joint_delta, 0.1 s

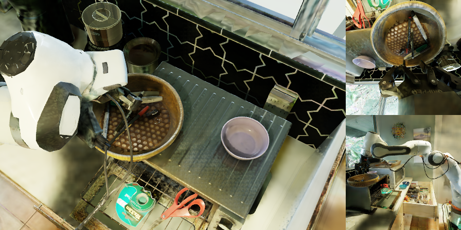R joints 13 31 13 -56 -21 117 25, 790 247 361, 52 0 -85, 0 100 0, 54. Camera 516 -121 987, 41 34 -85, 65 -76 1

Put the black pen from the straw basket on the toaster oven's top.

R487487509462509529479468
